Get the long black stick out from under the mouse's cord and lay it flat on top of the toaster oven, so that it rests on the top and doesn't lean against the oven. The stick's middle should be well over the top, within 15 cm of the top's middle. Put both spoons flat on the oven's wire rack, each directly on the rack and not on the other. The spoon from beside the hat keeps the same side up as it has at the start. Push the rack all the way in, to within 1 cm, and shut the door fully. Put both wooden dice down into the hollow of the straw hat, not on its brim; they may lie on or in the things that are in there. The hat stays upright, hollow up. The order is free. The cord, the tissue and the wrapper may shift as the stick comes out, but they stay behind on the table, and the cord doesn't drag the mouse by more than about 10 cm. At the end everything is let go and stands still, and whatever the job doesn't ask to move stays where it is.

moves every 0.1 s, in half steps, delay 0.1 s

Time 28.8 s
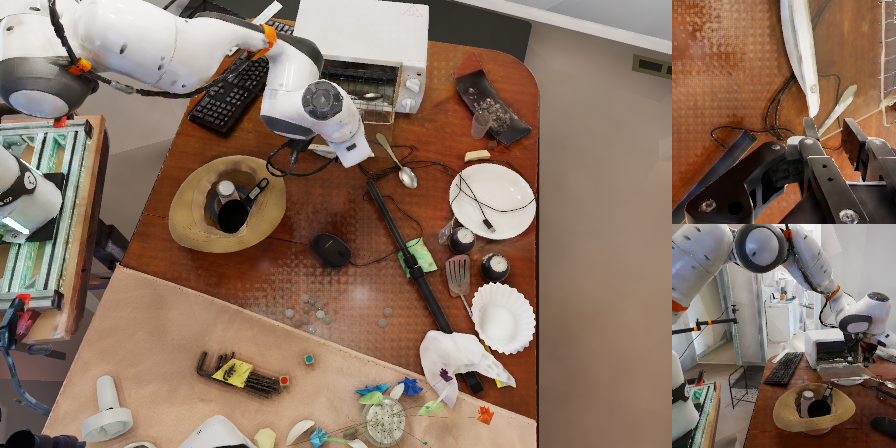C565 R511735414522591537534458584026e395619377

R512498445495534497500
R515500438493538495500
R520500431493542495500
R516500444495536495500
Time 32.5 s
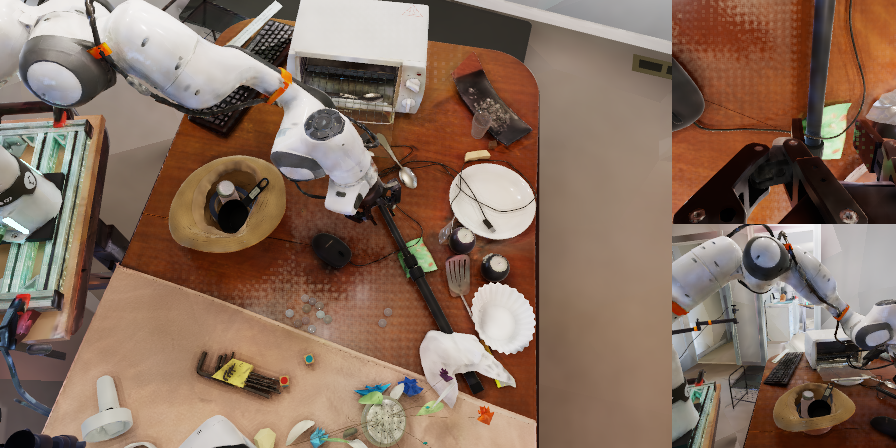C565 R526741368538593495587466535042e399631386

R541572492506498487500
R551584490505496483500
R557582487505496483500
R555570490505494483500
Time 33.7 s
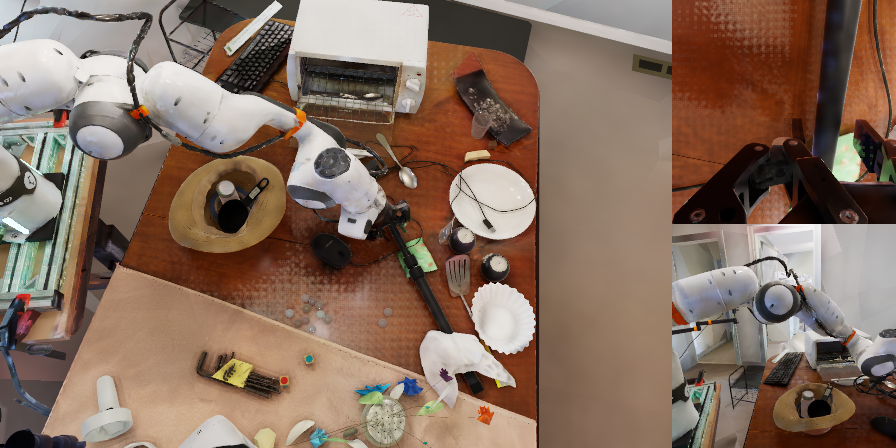C565 R536763367545589498584458535042e403656380

R520516496
R517514495
R515510493
R513504492
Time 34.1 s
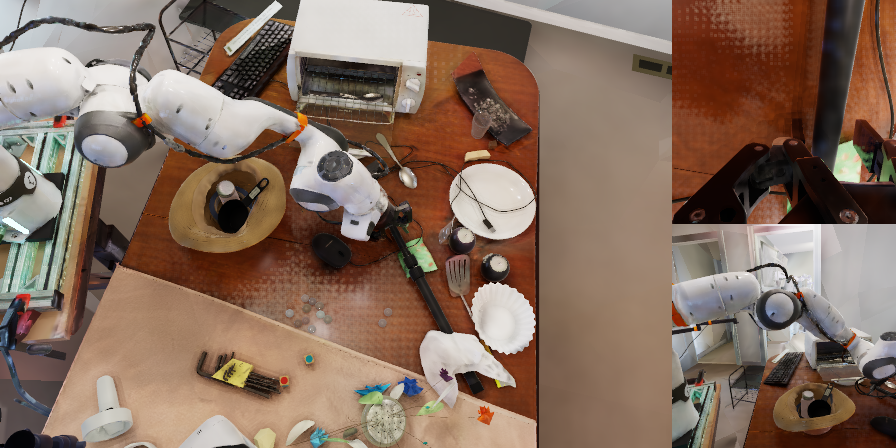C565 R538765368546589499584458535042e403661380

R508500490
R506500489
R504500489502500498460
R502500489502500500460
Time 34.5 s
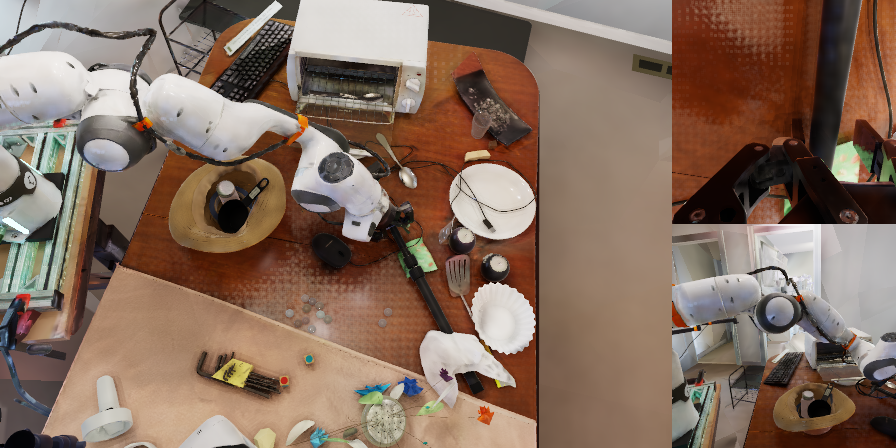C565 R539765367546589499583457535040e403663379

R503500495500500500462
R502500500500498500472
R503498504500498500481
R501498504500500498481
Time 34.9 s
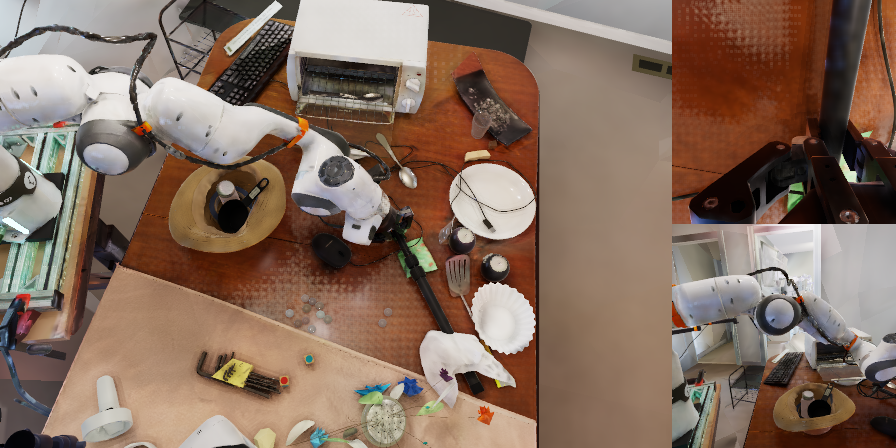C565 R539765366546589500583457534020e403664378

R501498504500500498481
hold
hold
hold
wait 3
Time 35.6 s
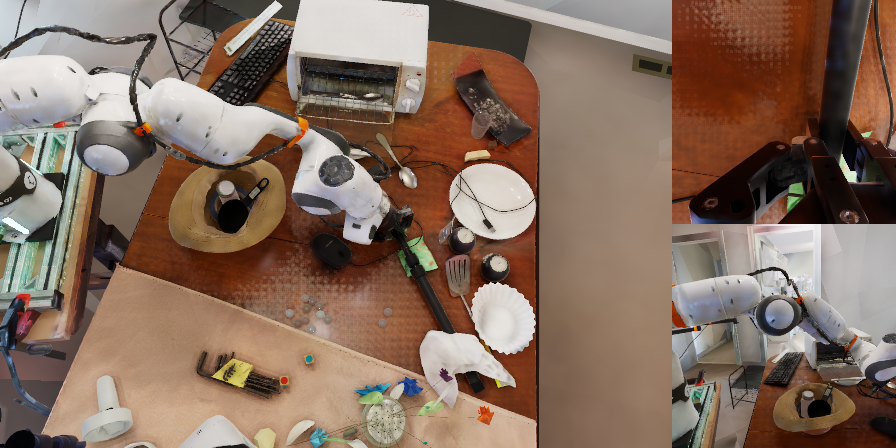C565 R539765367546589500583456535020e403664378

hold
R497500496
R497500496
R497500496
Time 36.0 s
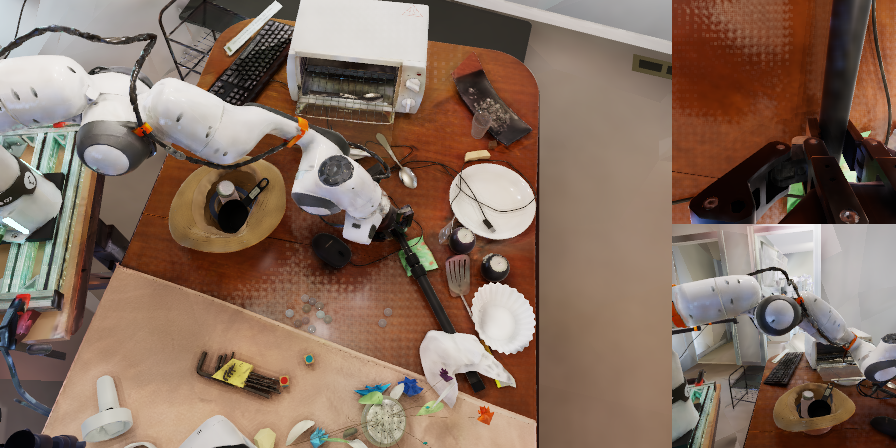C565 R539765367547588500583456534020e403664378

hold
hold
hold
hold
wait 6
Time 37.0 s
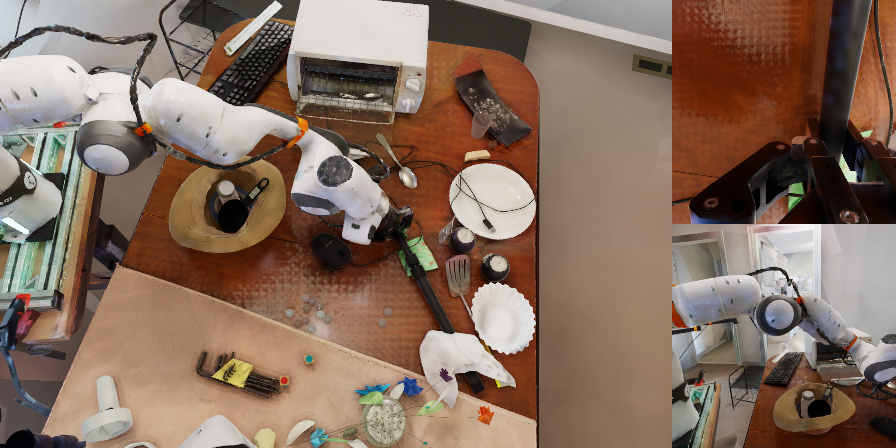C565 R539766367547588500583456534020e403664378

hold
hold
R509500506503504495490
R519500513504508491490
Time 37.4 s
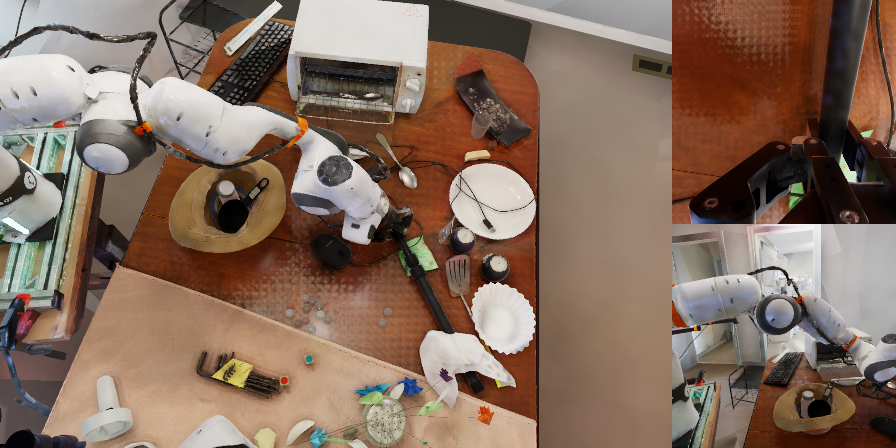C565 R539765367547588500583456534020e403663378

R513502534502508498490
R502504555499506504490
R489506569494502511490
R474508576493498518490
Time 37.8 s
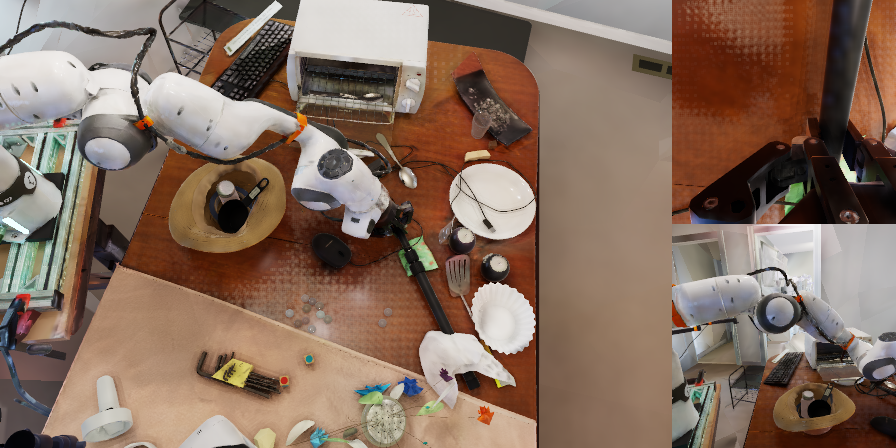C565 R539765370547588498584456532020e403663381

R463508572493496520490
R454508568494496522490
R459506544495498517490
R470506526498500513490
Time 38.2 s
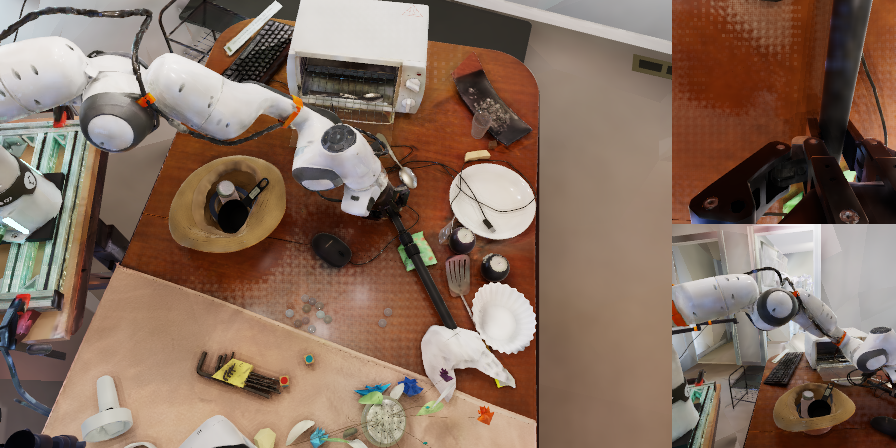C565 R536765381541591496586463535020e402661387

R476484515505500513490
R481462510511500514490
R475456527510500519490
R470458544510498519490
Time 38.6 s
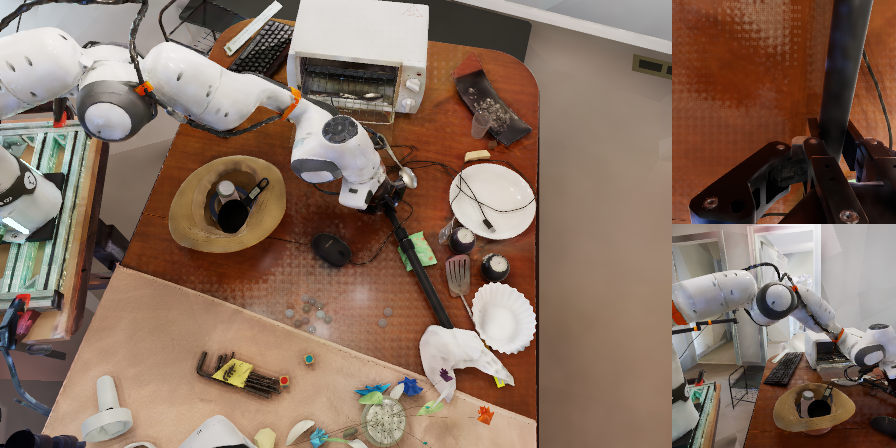C565 R533763383537593496588467535020e402657389

R466470555507496517490
R470486548505496513490
R472494544504496511490
R474498537502498512490
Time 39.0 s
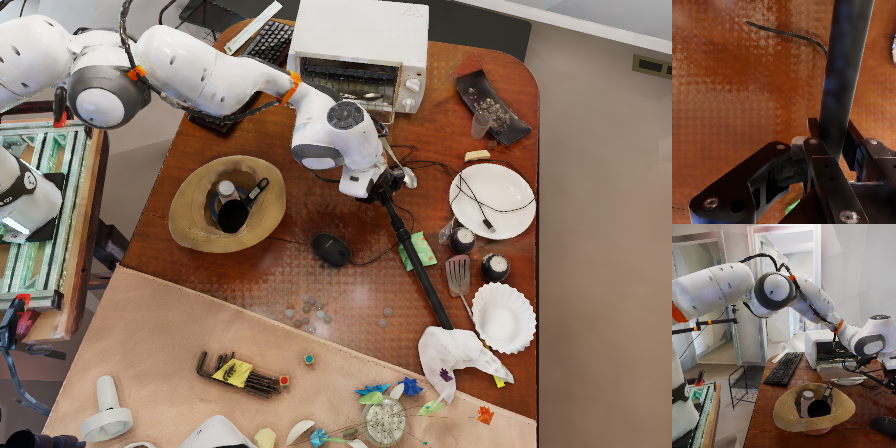C565 R530758389532595499589471535020e401650391

R478498533502498512490
R479498530502498510490
R481498528502498510490
R481498528502500510490
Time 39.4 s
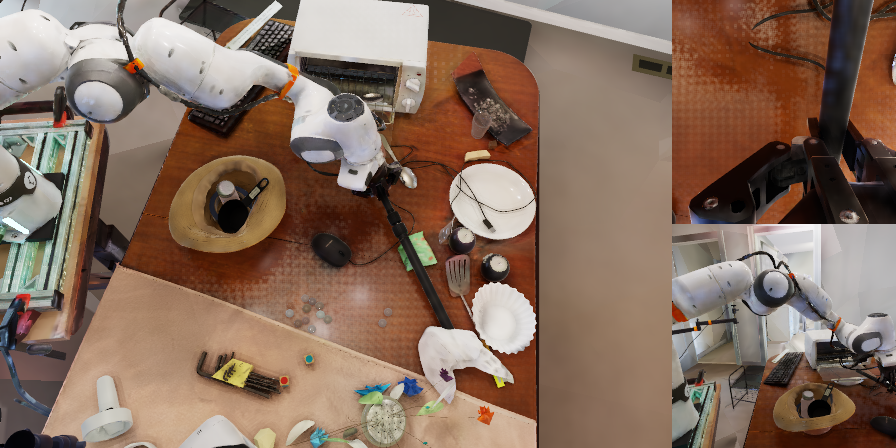C565 R528758392529596499589474536020e401649393

R483496528502500510490
R482496526501500508490
R486496521501500508490
R488498514501500506490
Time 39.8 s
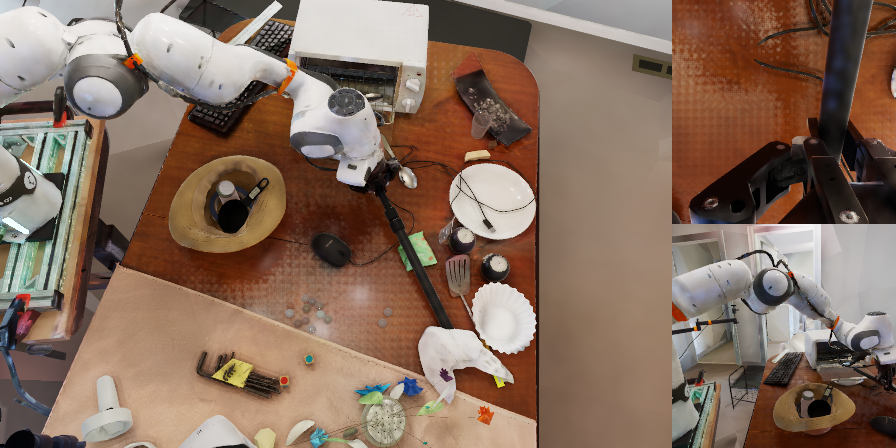C565 R526757395527596499590475536020e401648394

R492500510
R493500507
R493500507
R494500509
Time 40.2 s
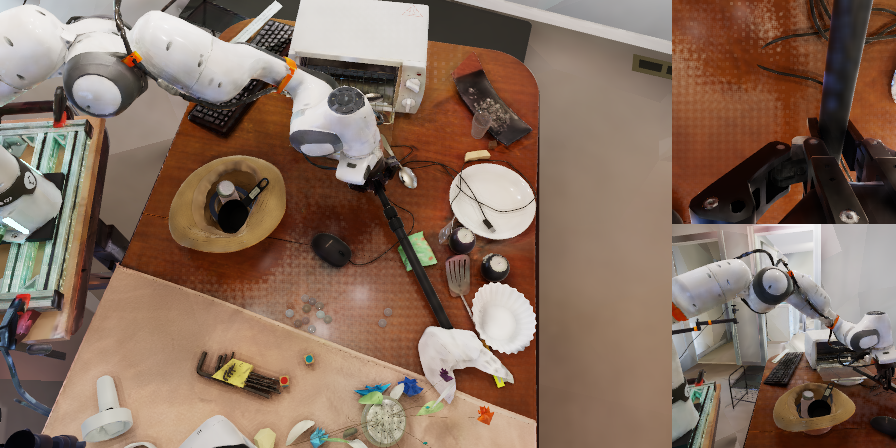C565 R526757395526597499590476536020e400647394

R496500509
R498500509
R499500506
R501500506
